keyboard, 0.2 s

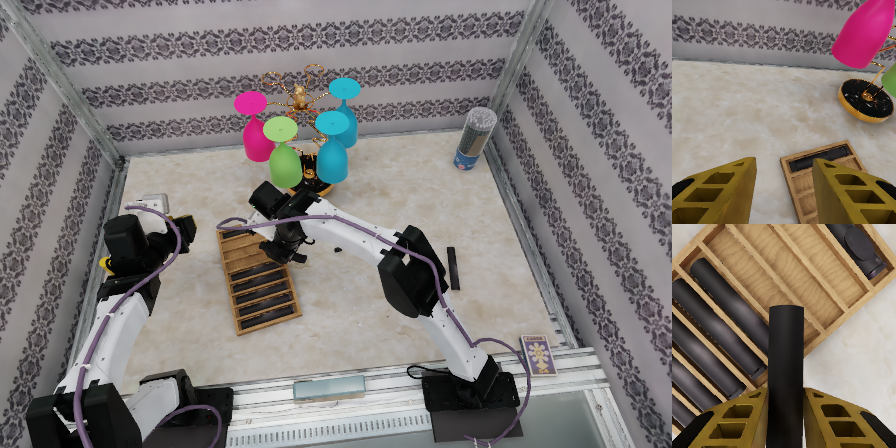R -138 845 450, -29 95 14, 42 -1 91, 19. L -352 734 468, 8 44 90, 99 -16 -1, 34. Camera 933, 0 85 53, 100 0 0

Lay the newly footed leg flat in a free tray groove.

R> a34 f13 w5 i6 q19 j2 x19 L> a7 r2 w3 j2
